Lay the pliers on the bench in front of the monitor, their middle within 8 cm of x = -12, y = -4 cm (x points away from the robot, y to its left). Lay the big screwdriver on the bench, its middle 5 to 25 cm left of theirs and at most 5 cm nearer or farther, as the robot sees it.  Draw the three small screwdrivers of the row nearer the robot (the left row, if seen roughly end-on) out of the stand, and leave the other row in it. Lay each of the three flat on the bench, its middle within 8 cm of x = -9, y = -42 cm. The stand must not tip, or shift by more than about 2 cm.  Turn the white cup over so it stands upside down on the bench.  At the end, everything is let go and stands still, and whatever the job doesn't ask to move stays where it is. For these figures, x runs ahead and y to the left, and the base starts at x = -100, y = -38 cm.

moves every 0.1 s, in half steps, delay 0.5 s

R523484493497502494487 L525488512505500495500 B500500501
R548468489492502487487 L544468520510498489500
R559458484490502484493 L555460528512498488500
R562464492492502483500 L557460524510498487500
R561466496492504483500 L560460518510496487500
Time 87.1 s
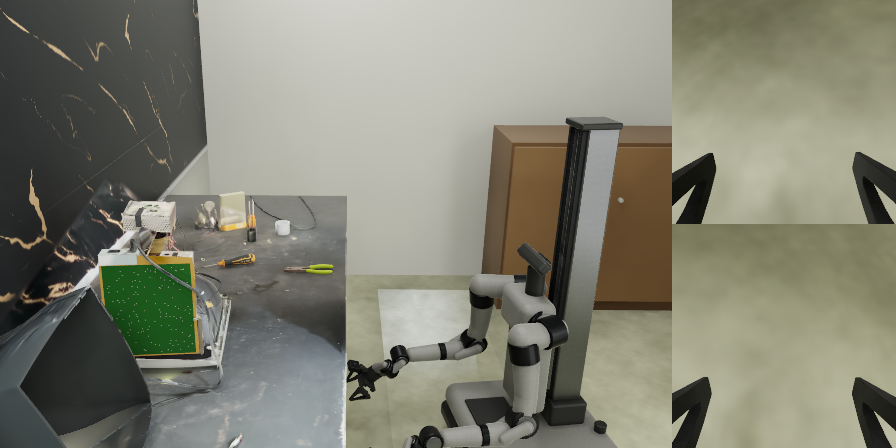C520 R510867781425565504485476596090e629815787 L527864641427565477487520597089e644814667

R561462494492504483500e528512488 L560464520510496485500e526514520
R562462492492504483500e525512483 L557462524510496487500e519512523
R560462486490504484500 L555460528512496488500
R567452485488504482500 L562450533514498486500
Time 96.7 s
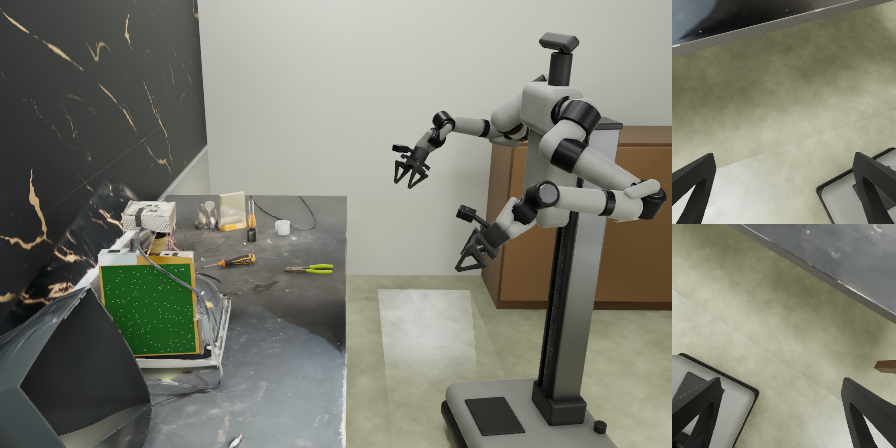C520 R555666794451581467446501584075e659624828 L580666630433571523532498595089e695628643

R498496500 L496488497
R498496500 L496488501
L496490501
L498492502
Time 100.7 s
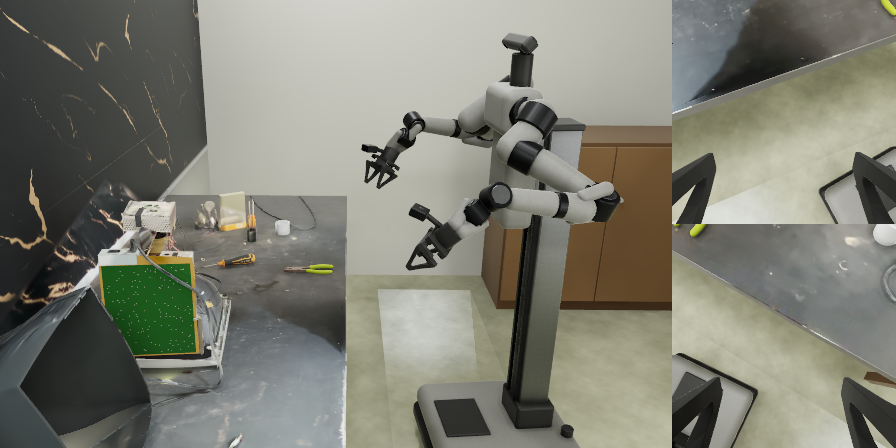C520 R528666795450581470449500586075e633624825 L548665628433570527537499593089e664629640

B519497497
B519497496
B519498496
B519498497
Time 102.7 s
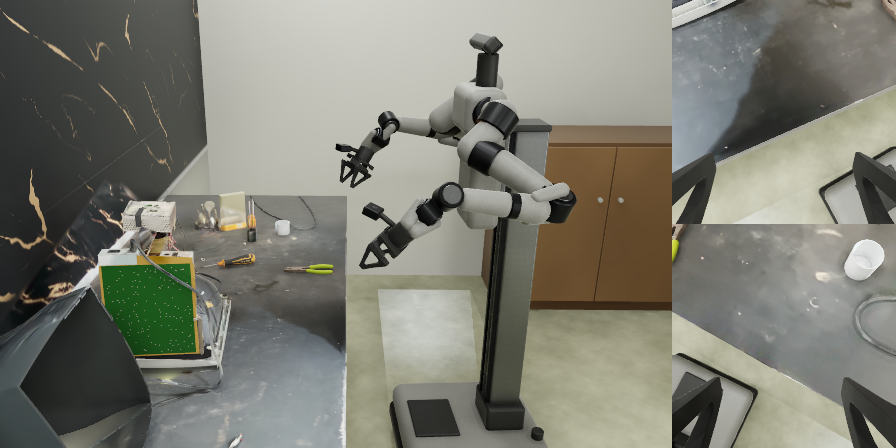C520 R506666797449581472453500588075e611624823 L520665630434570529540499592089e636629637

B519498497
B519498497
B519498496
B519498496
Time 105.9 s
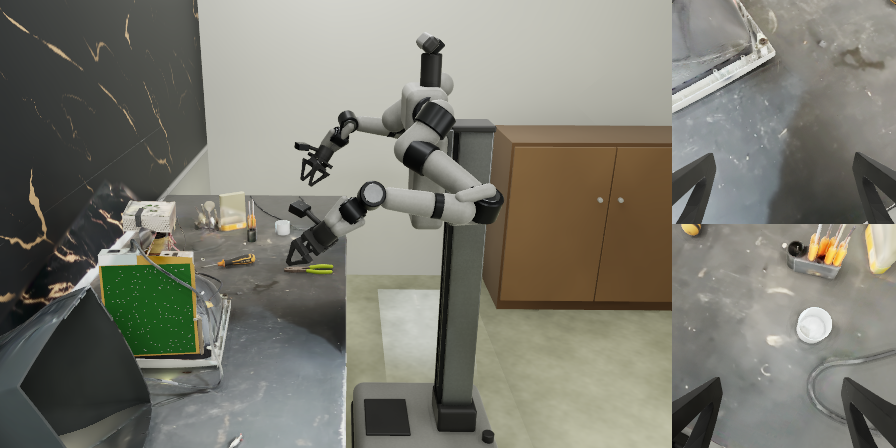C520 R471666802447581475457500590075e578624821 L476665634436570533545499589089e592629635

B520498497
B520498497
B519498496
B519498496
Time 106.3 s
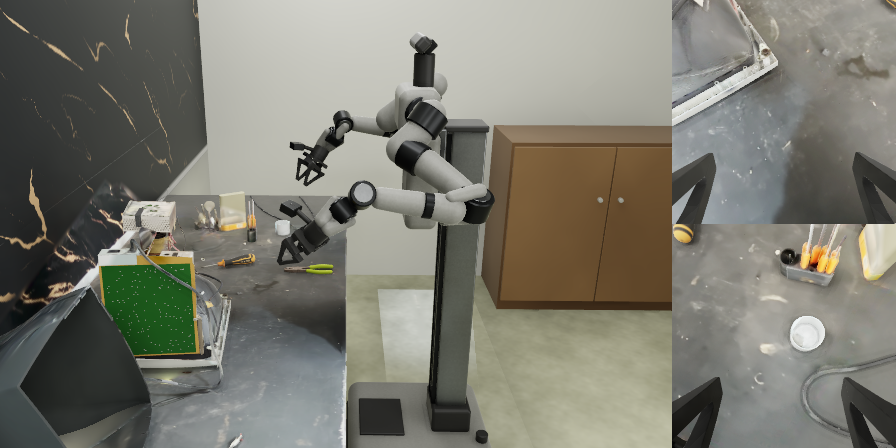C520 R466666802447581475458500591075e573624821 L469665635436570533546499589089e585629635

B519498497
B519498497
B519497497
B519497497
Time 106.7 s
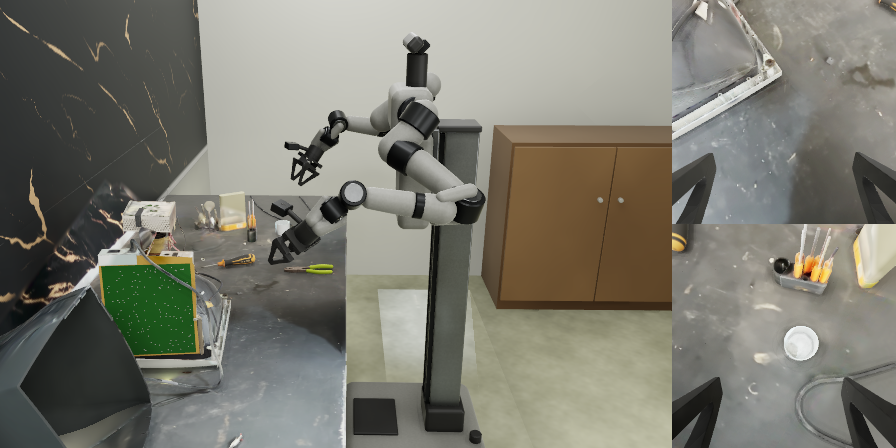C520 R461666803447581475459500591075e568624821 L464665635437570534546499589089e580629635

B519497497
B520498496
B520498496
B520498496
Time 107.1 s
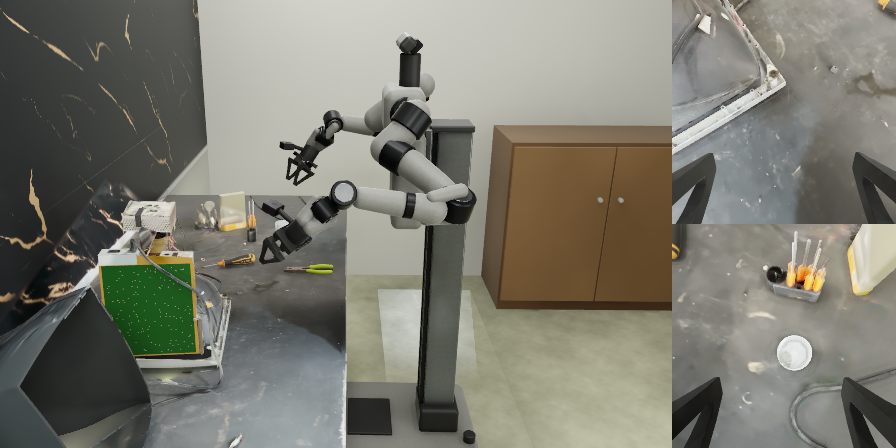C520 R457666804447581476459500591075e564624821 L458665636437570534547499588089e574629635

B520498497
B519498497
B519498497
B514498498
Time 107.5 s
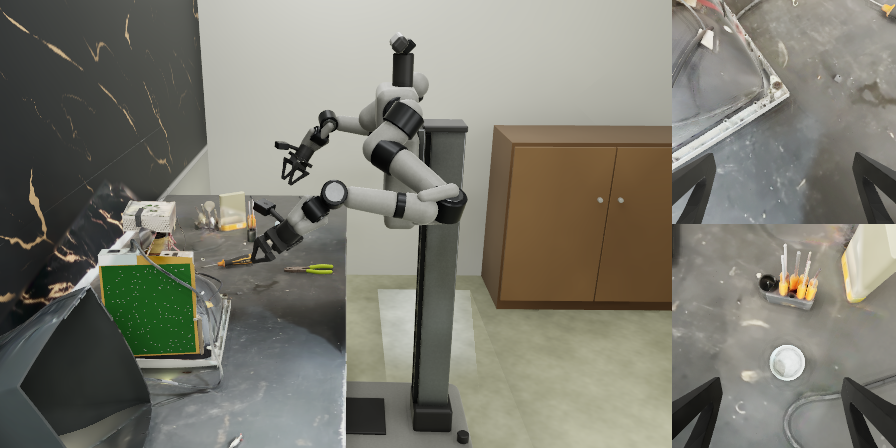C520 R453666805446581476460500592075e560624822 L453665637437570534547499588089e569629635

B509498499
B505498499
hold
hold
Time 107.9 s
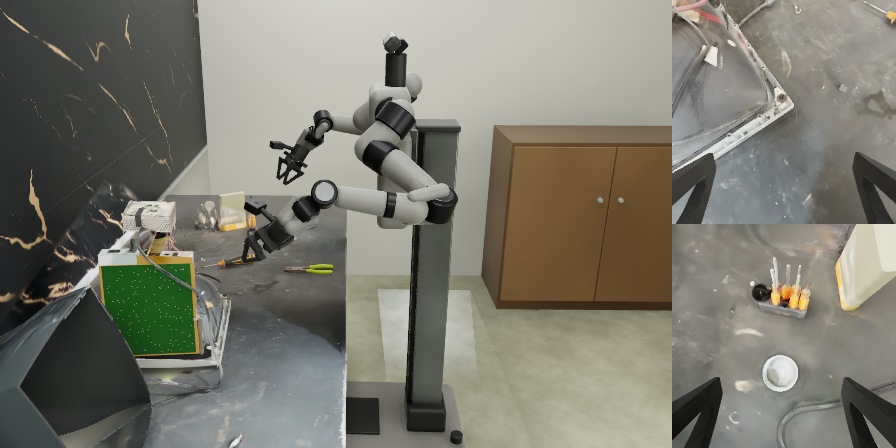C520 R448666806446581477461500592075e556624822 L447665638437570535548499588089e563629635

hold
hold
R502510500498490500500 L495498526504508504487
R504522500496480502500 L492498552510514506487
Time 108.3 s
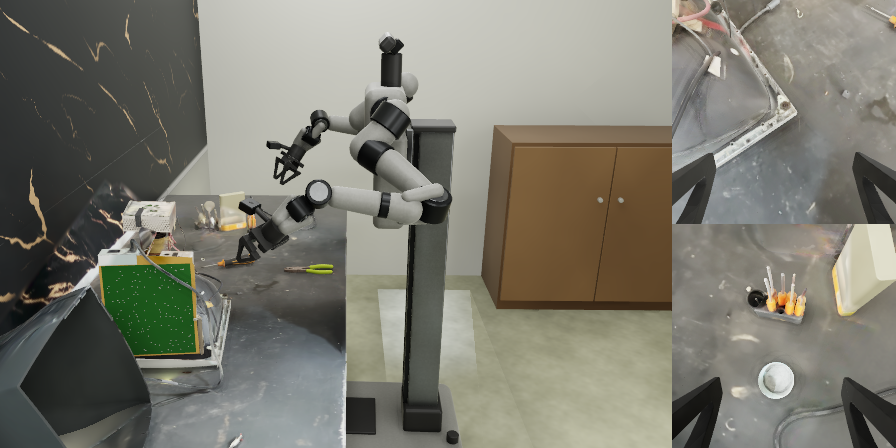C520 R446666806446581477461500592075e554623822 L445665638437570535548499588089e561629635

R510532502498476500500 L488498572514520508493
R512536500498474500500 L486496574514522510500
R508532500498476502500 L488496568512520510500
R508532504498476502500 L490496570512520510500e488510506
R508534498496474500500 L488494574512522510500e484512504
R510534498496476500500e498504498 L486494566512520510500
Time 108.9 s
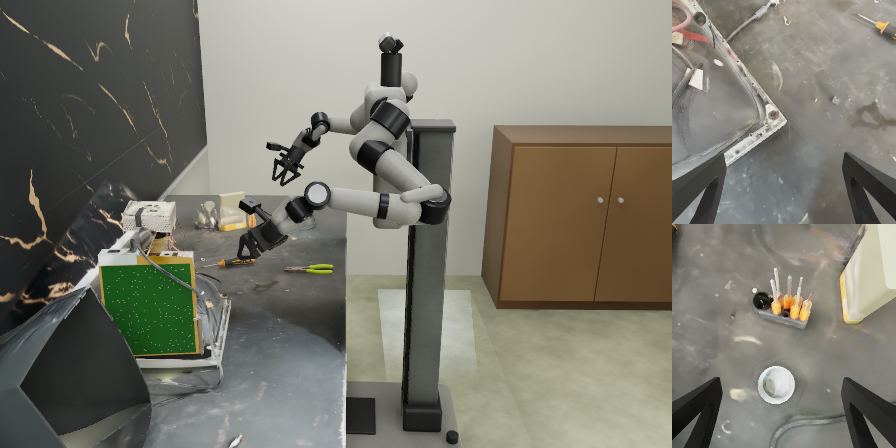C520 R446669806448579469451502587075e555621823 L443666646438566543555497584075e560630635

R512534498496476500500e498510496 L486494562512518510500
R506528500496474502500 L486496566512520510500
R502524504498476504500 L488498560510518508500
R504526500498474502500 L494498558510518510500
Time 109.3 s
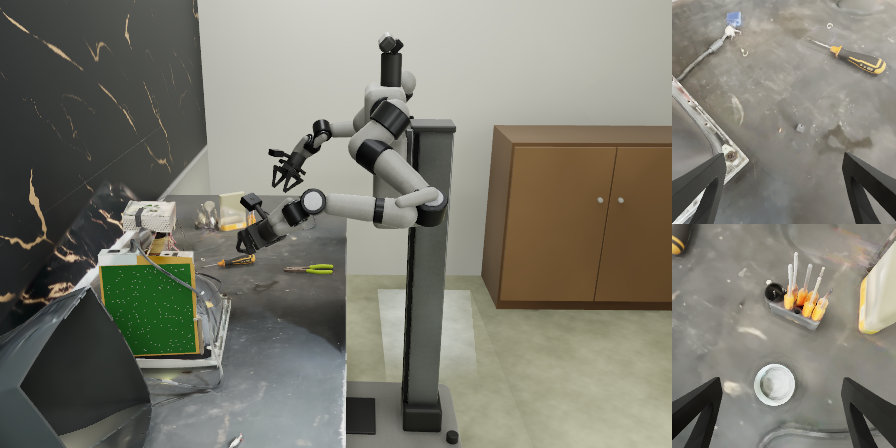C520 R447675806452577459437501577075e556619824 L441666661442557558567492574075e558631635

R506532498496472502500e480504503 L498498566512520510500
R504528502498476502500e480506501 L504502558510518508500
R498520500496478504500 L510498554508518510500
R500522500498474504500 L520498559510520510500
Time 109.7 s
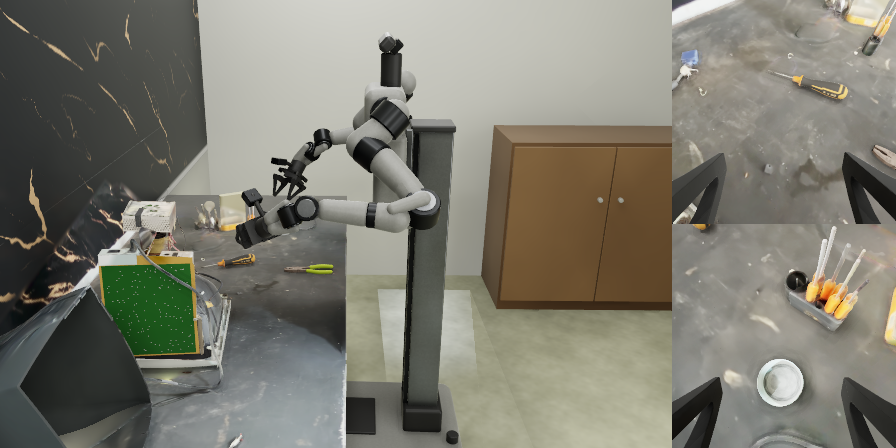C520 R449681805458576450426503567075e555619824 L439666674447548570576491565075e554633635

R502524504498476502500 L524502559512520508500
R500522504498476504500 L524504555510518508500
R500522504498474504500 L524502557510518510500
R498518502498476504500 L524498559512518508500e486500500
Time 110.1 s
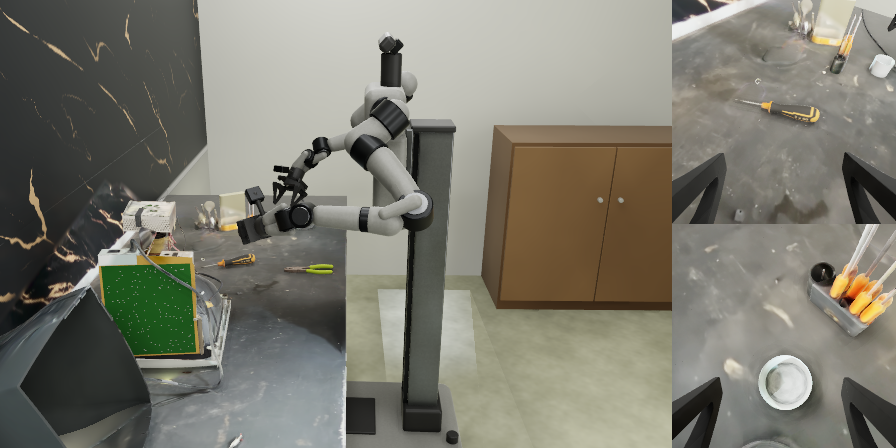C520 R450689804467573440414503551075e550619826 L440665688454537581585492552075e551634634

R492504500498486504500 L524500557512518508500e482502503
R492494498 L524498555510518510500
R498494498 L524500551510518508500
R502500496 L511498532506510506500
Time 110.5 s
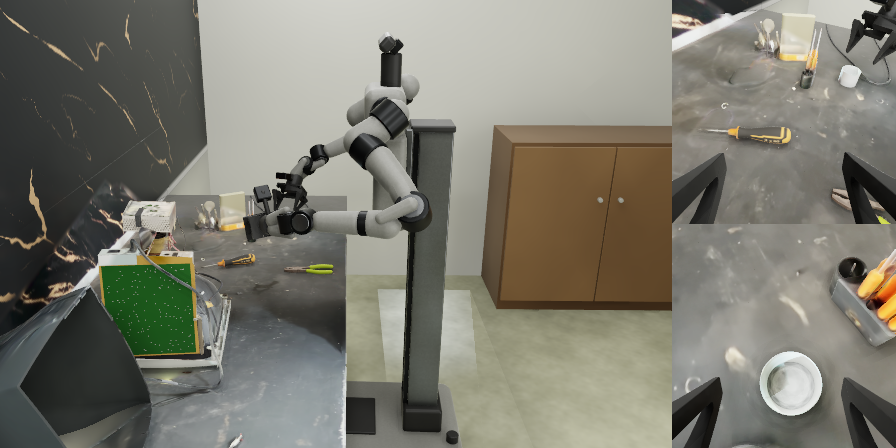C520 R452695805476572434407502537075e544618827 L445666700463529589591493540075e549635635

R502500496 L507498524504508506500
R504500498 L509498528506508506500
L511500530506508504500
L509500522504506502500e488500504
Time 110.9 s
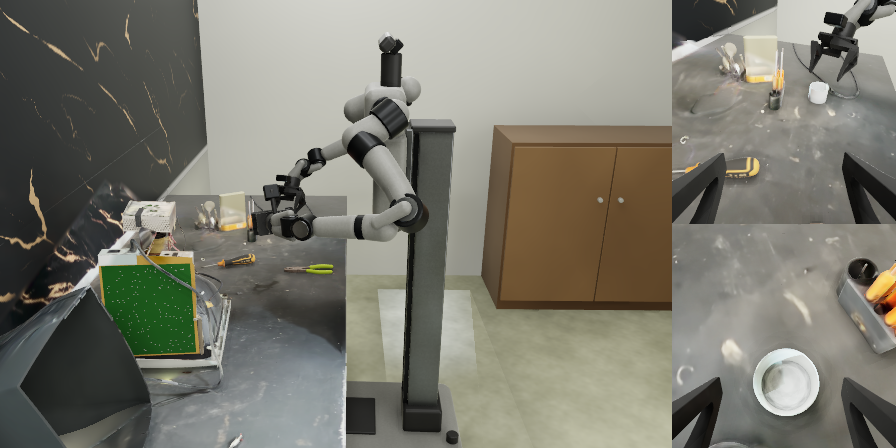C520 R451696805480571432404501529075e540619826 L451666714476517596597495525075e547636637

L504498516504506504500e488498500
L502498512502504504500
L504502510502504502500
L506500514
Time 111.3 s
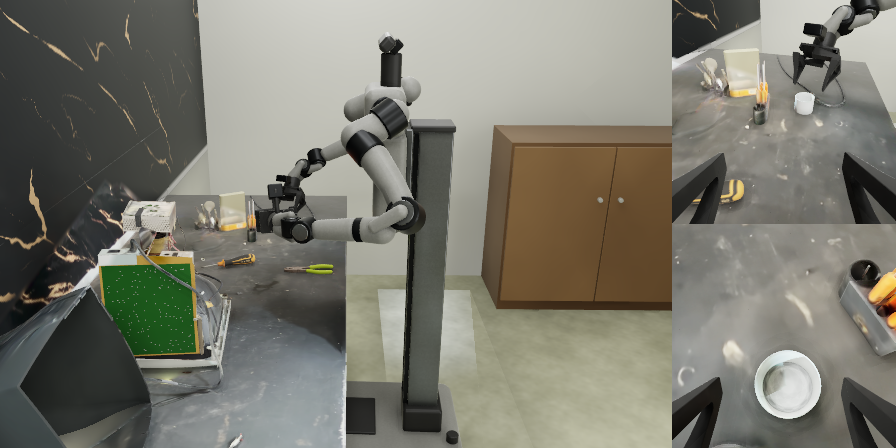C520 R451697805480570432404501529075e540619826 L454666719481513597598497520075e545638638

L506502514502504502500
L504500510
L500500504
hold
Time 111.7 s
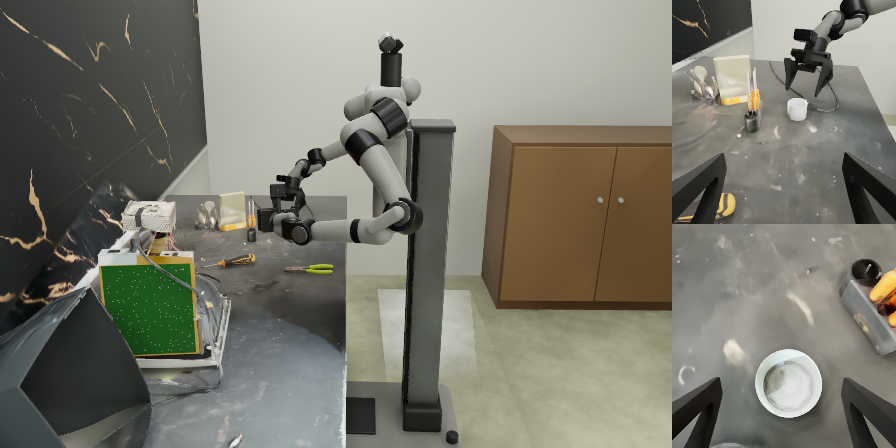C520 R451697805480570432404501528075e540619826 L455666722484510598599499516075e544639639

hold
hold
hold
hold
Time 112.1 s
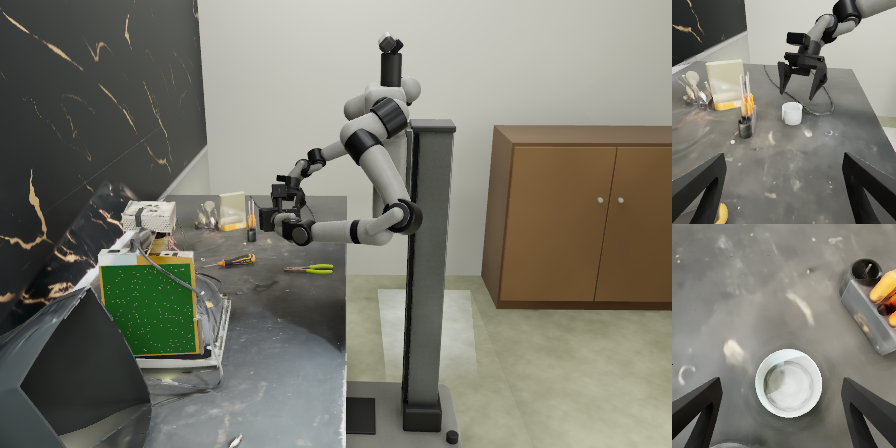C520 R451697805480570432404501528075e540620826 L456666724486509599599499515075e543640640

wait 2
R496516496
R494532494
R494532490
R492514492
R488506496
R490510496
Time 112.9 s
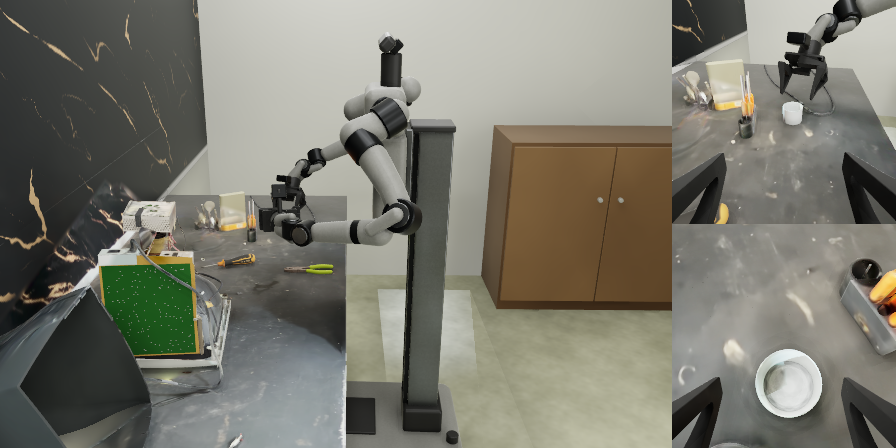C520 R451698805481571432404501528075e539621825 L455666724486509599599499515075e543640640

R496514496
R498512494
R494508496
R494508496
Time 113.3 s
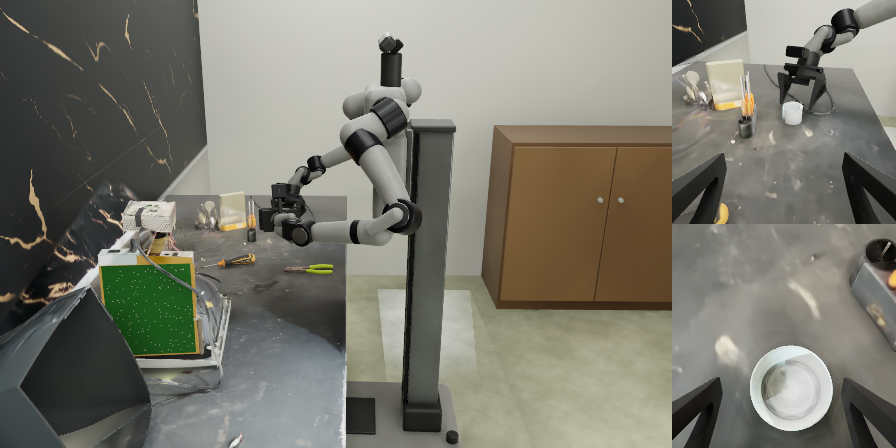C520 R451704804481571432404501528075e538624823 L455666724486509599599499515075e543640640

R496510496
R496506496 Le492492492
R498500498 Le492492492
R496496500
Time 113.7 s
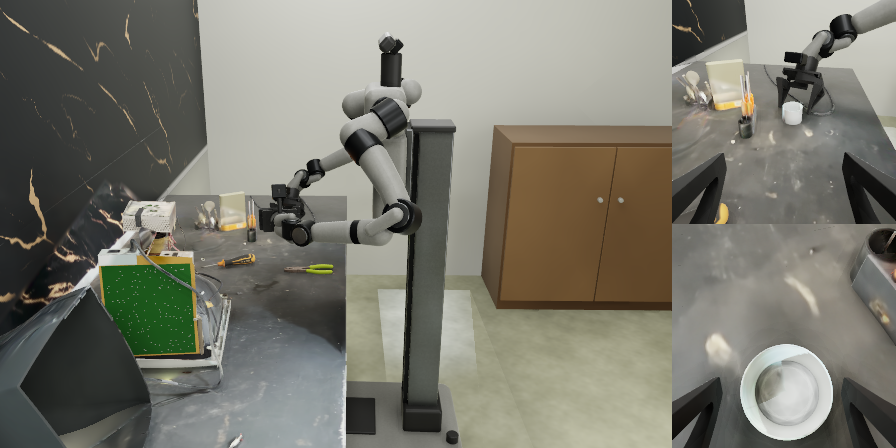C520 R450707803481571432404501528075e536627821 L455666724486509599599499515075e543640640

R498496500 L498498496
R498496500
R498496498
R498496498 L500496500
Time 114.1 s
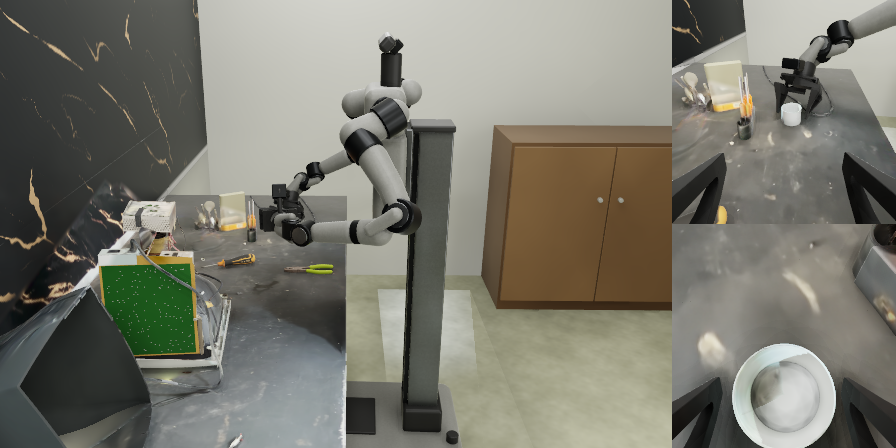C520 R450709803481570432404501529076e535628820 L456666725487509599599500514075e543640640

R498496498 L500496500
hold
L500496500
hold
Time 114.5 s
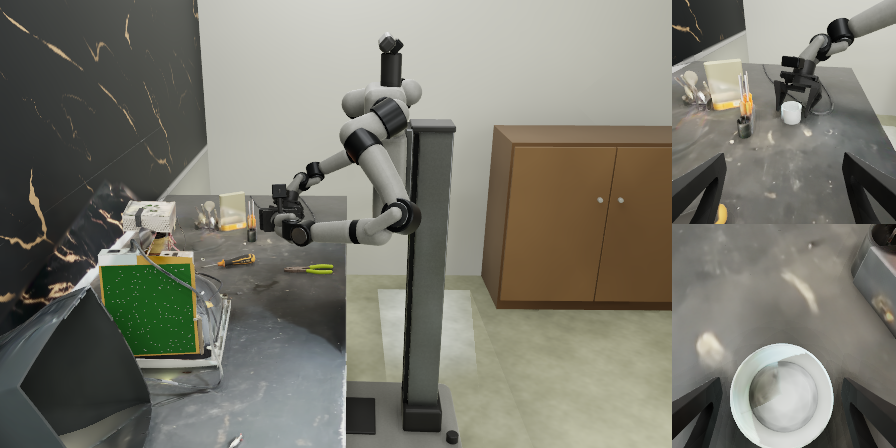C520 R449709803480570432404501529076e535628820 L456667724486510599599499514075e543639640

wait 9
R502496500500500500469
R500496500500500500469
R500498502500500500482
R502498504500502500495
R502498504500502500495
R502498502500500500494
R504500500500500498504
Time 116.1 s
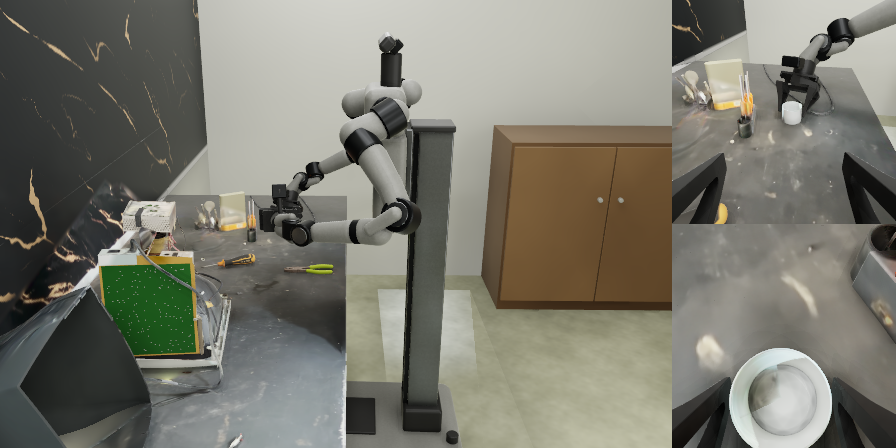C520 R449709802481570432404501528057e535628820 L456667724486509599599499514075e543639639

R502496500
R500472500496504496500
R502450500490506490500
R498434494484506486500
R498432486481508483500
R501448468475510479500
R507468458473510475500
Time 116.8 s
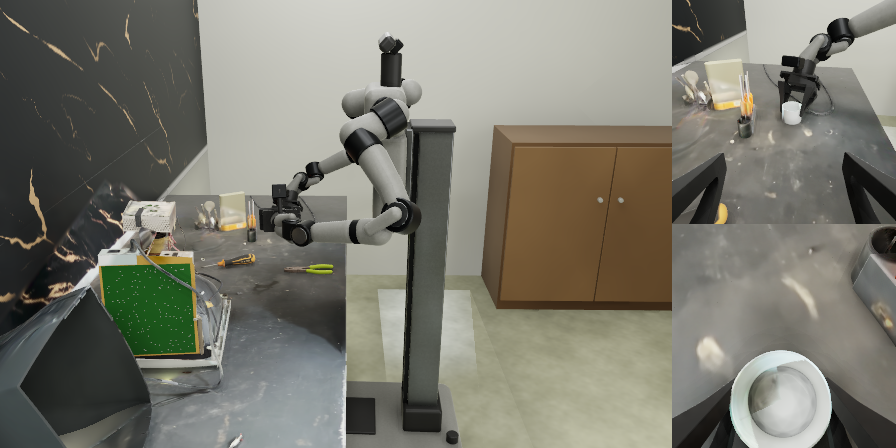C520 R449708802481570431404502529051e535628820 L456667724486509599599499514075e543639639

R505476454471512475500
R502474444469510477500
R500472444469510477500
R498468446469512477500
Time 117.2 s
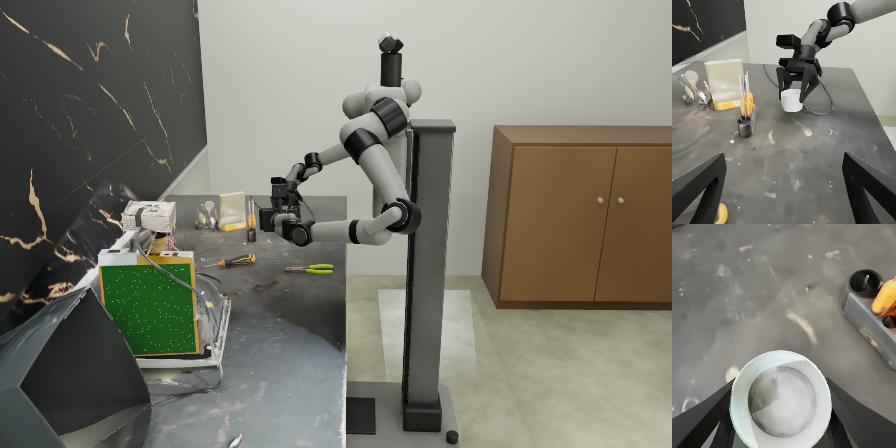C520 R449696799484562423408518534051e537623824 L456667724486509599599499514075e543639639

R498468448469512477500
R498470448471510477500
R500472446469510477500
R496468446469512479500
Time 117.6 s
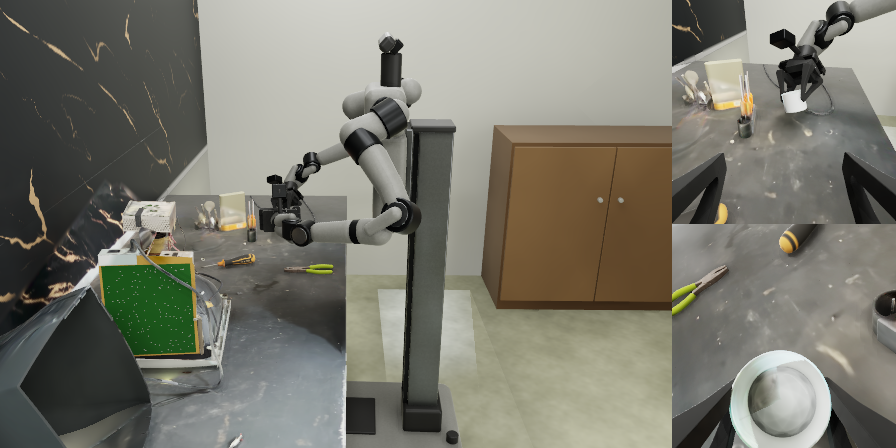C520 R451693790486548413417542537051e537624823 L456667724486509599599499514075e543639639

R496470448471512477500
R498472448471512477500
R500474448469512477500
R500474448469514477500
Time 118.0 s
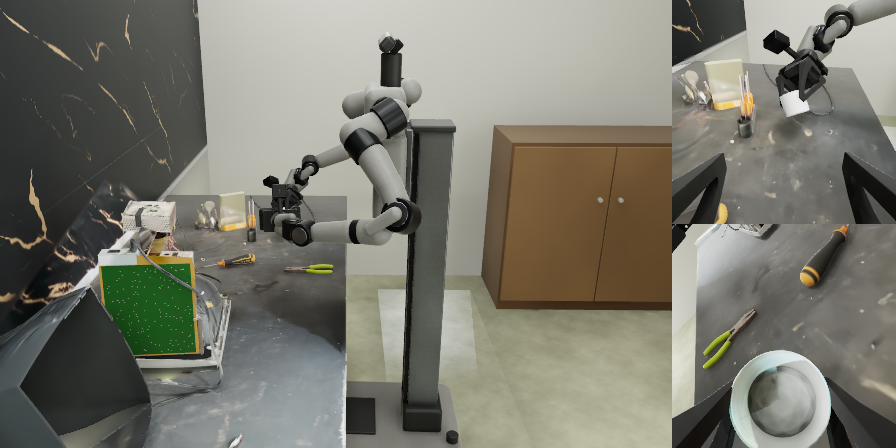C520 R451688780485532406430563533051e537626822 L456667724486509599599499514075e543639639

R502476448471514475500
R502476448471512475500
R501474450471512477500
R500474448469512477500
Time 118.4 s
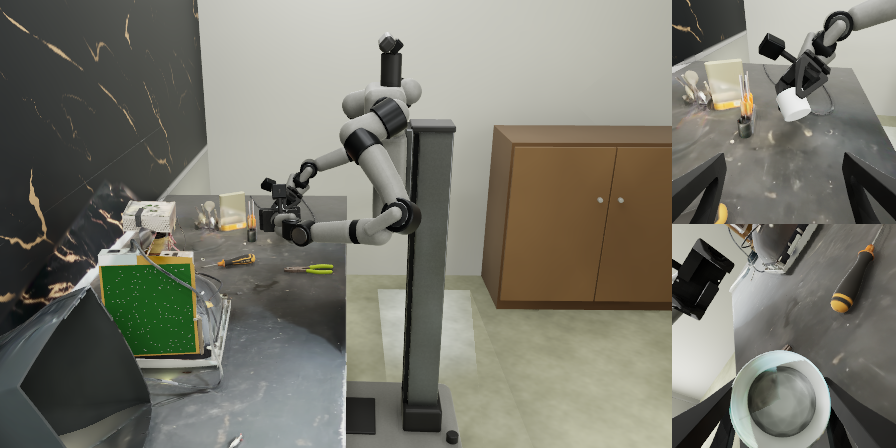C520 R451683771480515403444580523051e537629819 L456667724486509599599499514075e543639639

R502474448469512477500
R502476448469512475500
R502476448469512475500
R500474448471512477500
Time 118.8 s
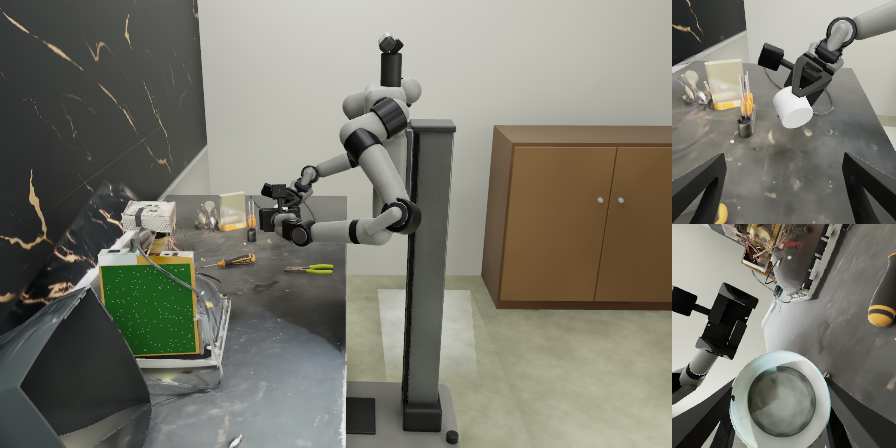C520 R452680762473501404460591513051e539633816 L456667724486509599599499514075e543639639

R502474448471512477500
R503474450469512475500
R503478454471512477500
R503480460477510483500
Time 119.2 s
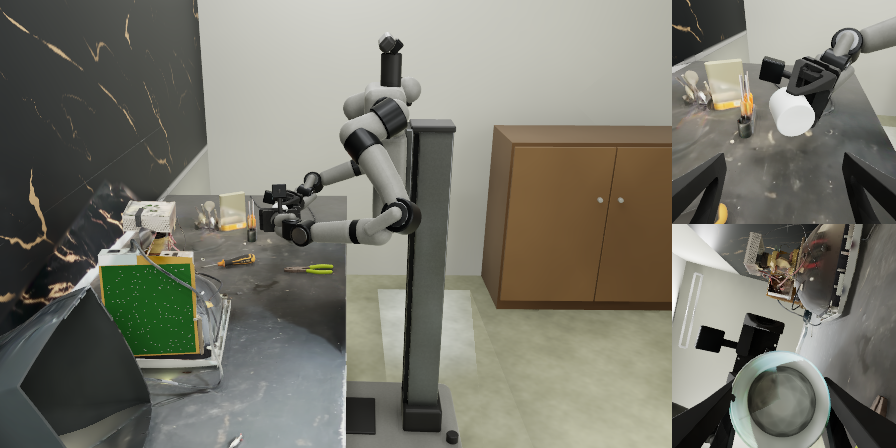C520 R452675753463487408477597496051e543638811 L456667724486509599599499514075e543639639

R501480468482508487500
R497486482490506492500
R496488486492504494500
R496488486490506492500
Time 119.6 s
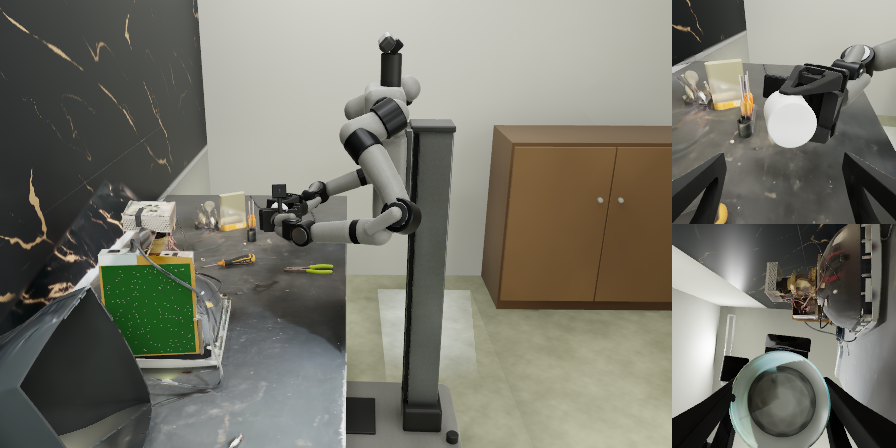C520 R452671742450476417495597475051e548644803 L456667724486509599599499514075e543639639

R497486482488506492500
R500488484490504494500
R498488486492504494500
R496484486492504494500
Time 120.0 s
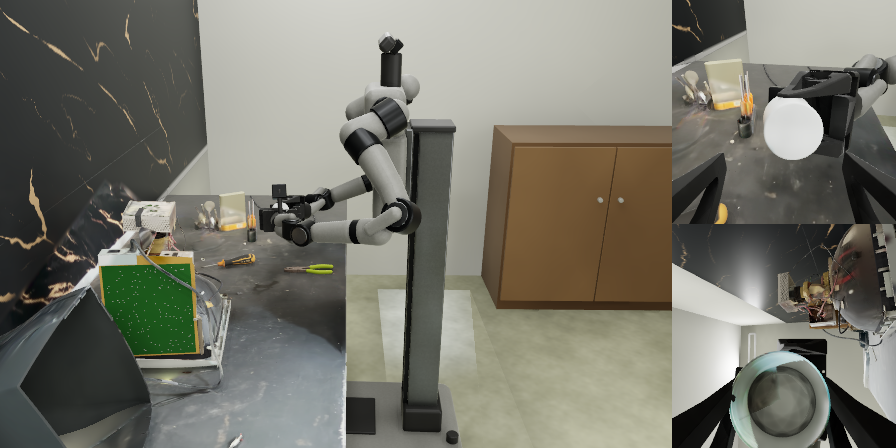C520 R453670738446473421501595467051e552646798 L456667724486509599599499514075e543639639

R498488488492504494500
R496492494
R496494498
R496492498
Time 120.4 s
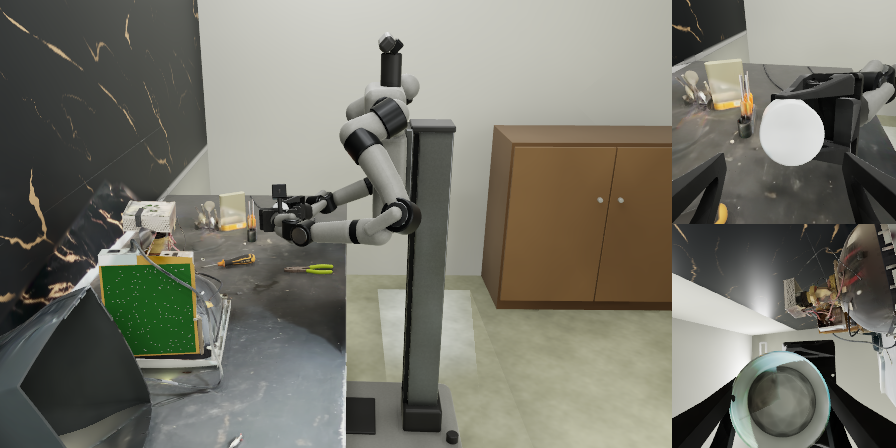C520 R453668735442471424504592461050e553647796 L456667724486509599599499514075e543639639

R496492498
R496492498
R496494498
R498496500
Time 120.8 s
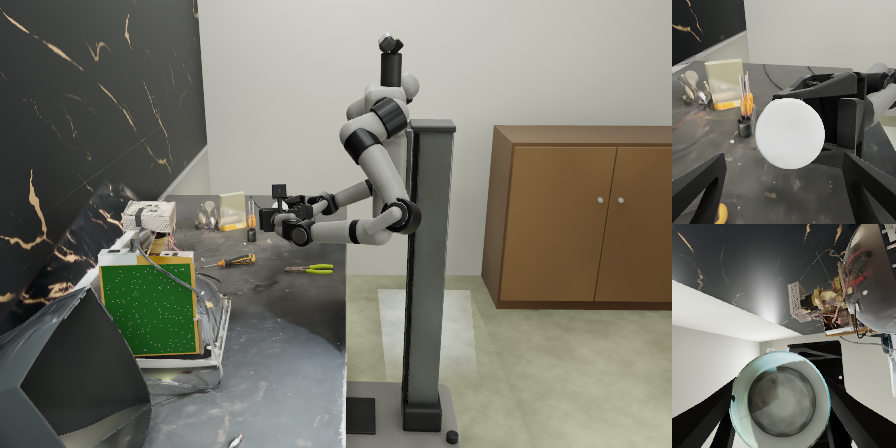C520 R453668733440470426507590458050e554648795 L456667724486509599599499514075e543639639

hold
hold
hold
hold
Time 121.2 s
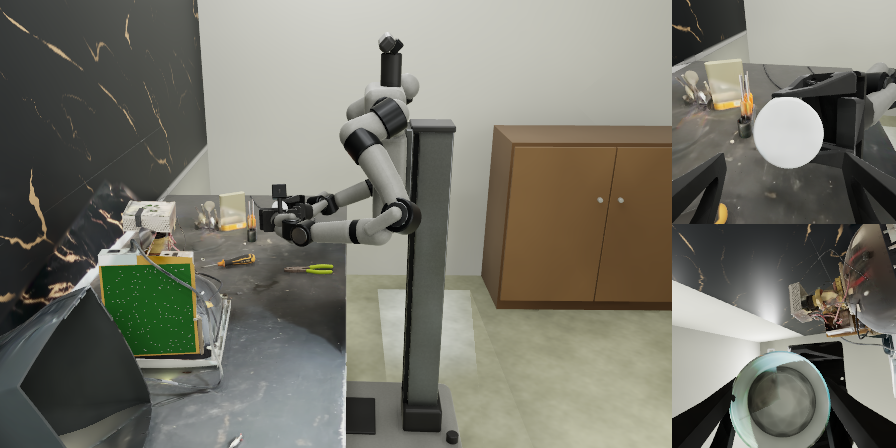C520 R453667733439469427506590457050e554648795 L456667724486509599599499514075e542639640

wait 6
L499498518
L497498532
L495498536
L493498526
L493500520
L492502516
L494500516
L494500516
L496500516
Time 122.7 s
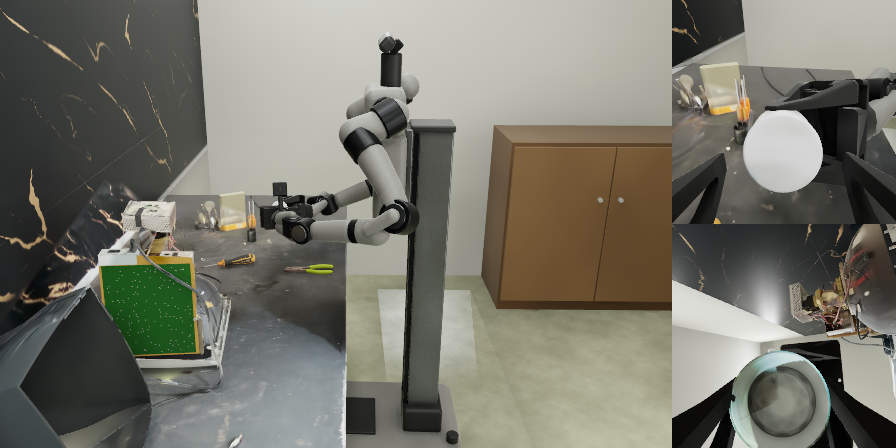C520 R453667733439469427506590457050e554648794 L456666730486509599599499514075e541641641

L496500514
L496500508
L496500504
hold
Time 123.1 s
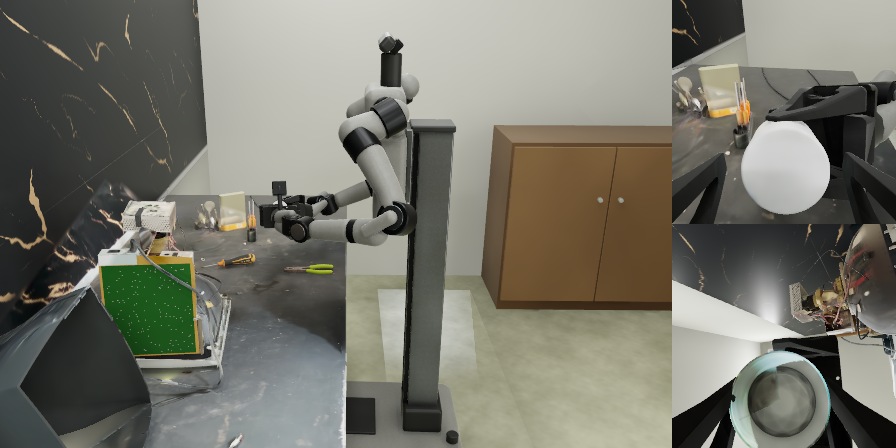C520 R453667733439469427506590457050e554648794 L455666733486509599599500514075e540642643

hold
hold
hold
hold
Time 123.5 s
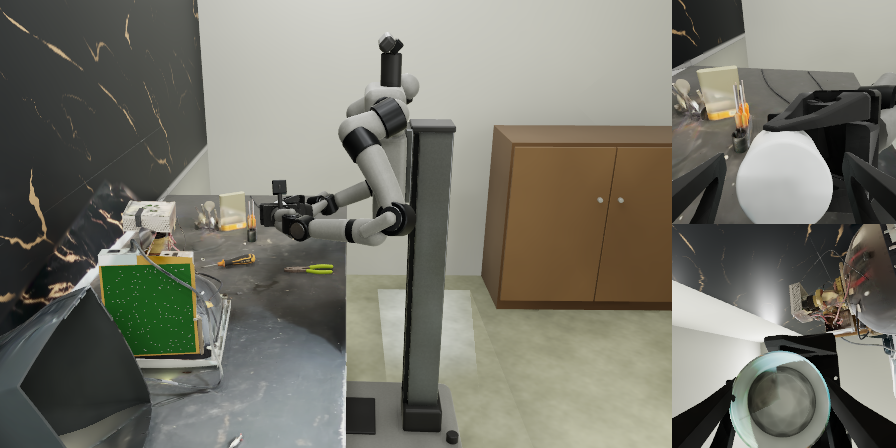C520 R453667733439469427506590457050e554648795 L455666735486509599599500514075e540643645

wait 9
L500498500502502500469
L500498500502502500469
L502496500500502500482
L500494498500500500495
L500494498500500500495
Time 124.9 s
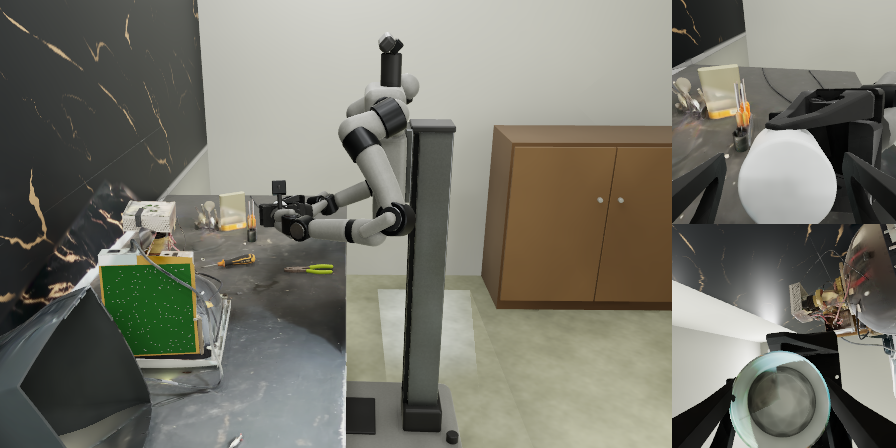C520 R453667733439469427506590457050e554648795 L454667735486509599599500514075e540643645

L502496500500500500495
L502496500500500500505
hold
hold
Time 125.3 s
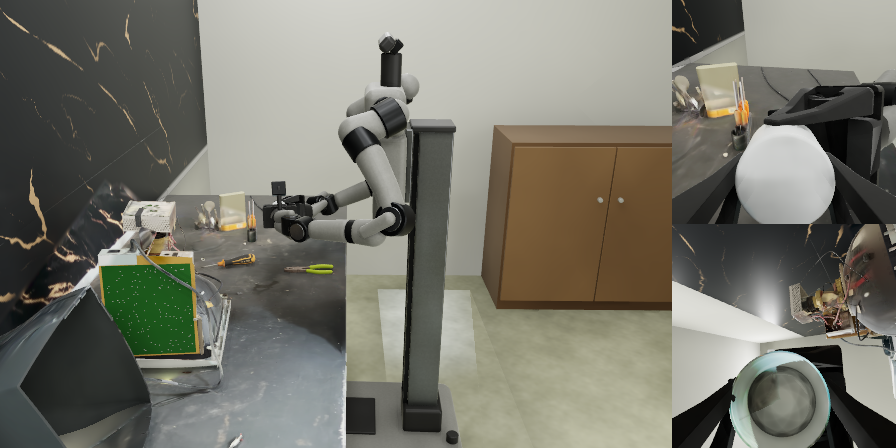C520 R452667733439469427506590457050e554648795 L454667735486509599599499514049e539643645

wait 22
R500496500502500500527
R500496500502500500527
R498496500500500500517
hold
R515504520
R529514537 L500500500
R538518555506500502500
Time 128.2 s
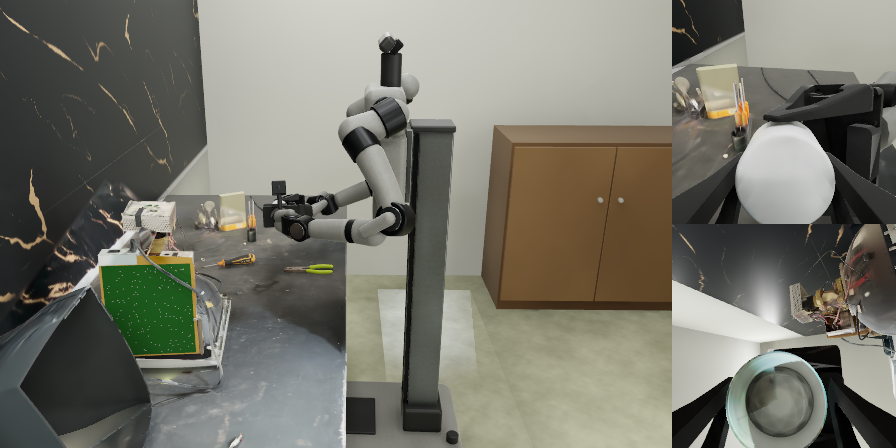C520 R453667733439469427506590457067e554648795 L455667735486509599599499514049e539643645

R538516561512498504500
R523508541510498502500
R509500534518496505500 L500508510492504502500
R501492546528496509500 L501518522482510505500
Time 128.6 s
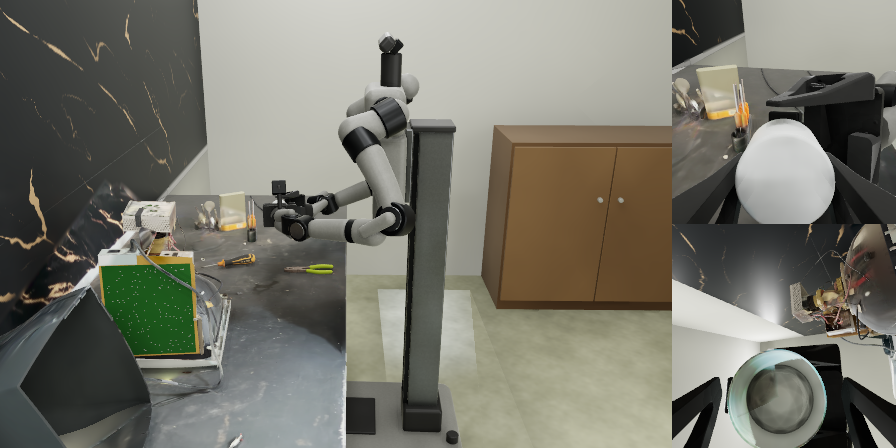C520 R454667735439469427506590457076e555647796 L455667735486509599599499514049e539643645

R496494564538496513500 L499524534472514505500
R496494558538494511500 L495524538468516507500
R498498556538494509500 L495524542466516507500
R498498558540494511500 L495526542466516507500
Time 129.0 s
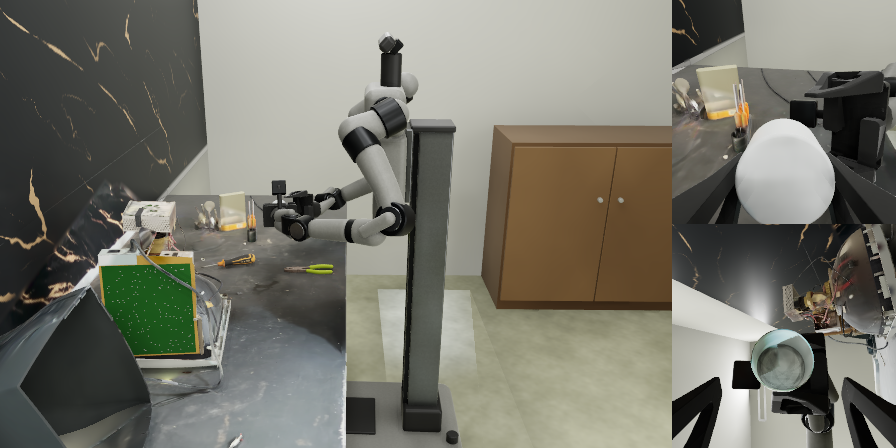C520 R459671746439474425505593464076e559643801 L455667735487510599599499513049e539643645

R498496558540494511500 L495526542466516507500
R500496556538494509500 L495524542466518507500
R498498556538494509500e502486510 L495522542466518507500
R498498556538494511500e502490504 L493522542468516507500
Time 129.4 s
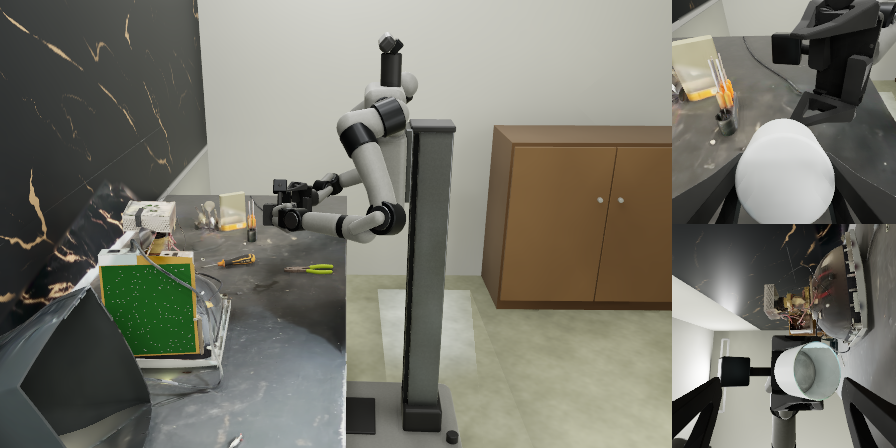C520 R457669758442487419497599487076e559638808 L456673742496529596600504503049e532642645

R494494558536496511500 L491522544468516507500
R494490558536496513500 L493524544466518507500
R496494558538494511500 L493522544466518509500
R496494558536494511500 L491520544466516509500
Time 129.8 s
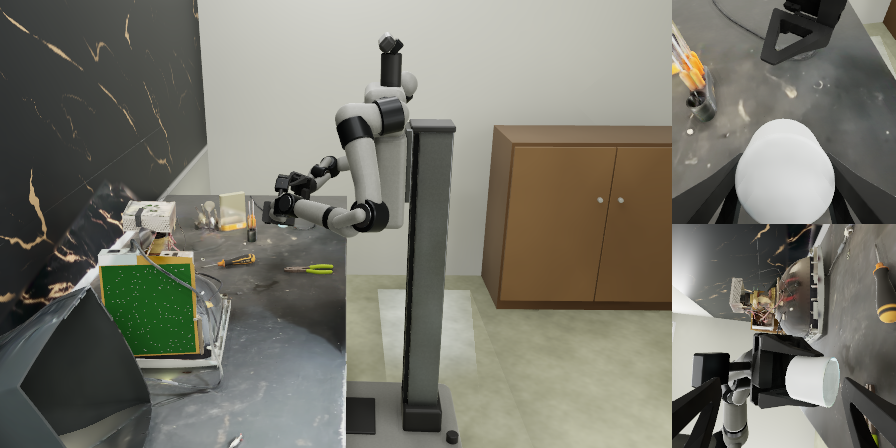C520 R456668771445506417489598515076e559633814 L456681751505552585599507490049e521642649

R494494558536496511500e500492502 L493520546466516507500
R494494560538496511500e500498498 L493518546468518507500
R494490558536496511500 L493524544470518507500
R490486560536496513500 L493532540470516507500
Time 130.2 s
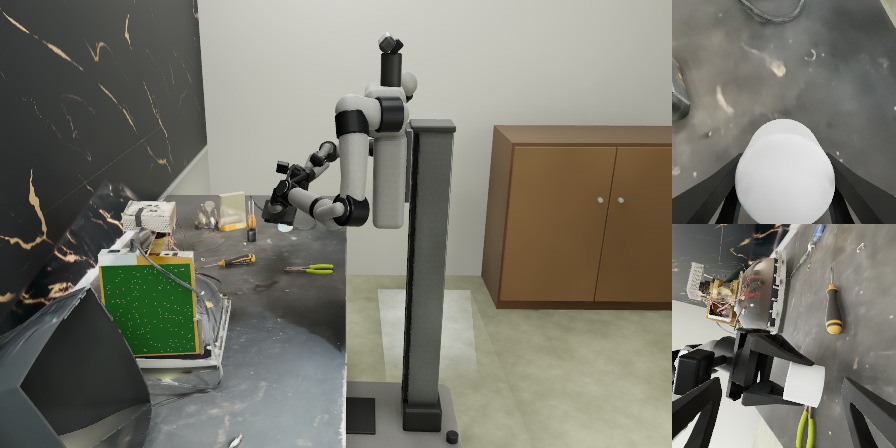C520 R454668785446527420480588543076e559630816 L457689760513573567596506474049e507640658

R491492550532496511500 L497544526476512505500
R497496538524496507500 L496544516484508504500
R499496530518496505500e500506494 L496542508490506502500
R497496526516496506500e498512490 L500536506492504502500
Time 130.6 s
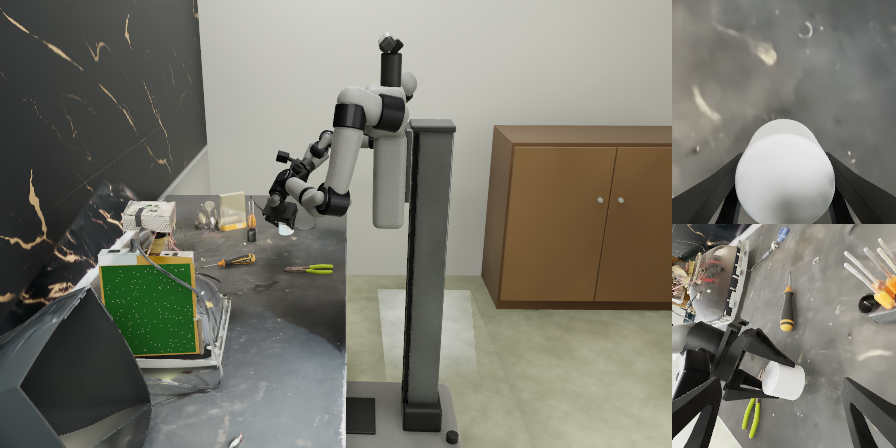C520 R453668797445542427474574562076e560628817 L457695766516586548593503463049e498637669

R494492512508498504500 L498514510
R496490512508498504500 L500500510
R497492518512498504500 L500496506
R497492520512498504500 L500496504
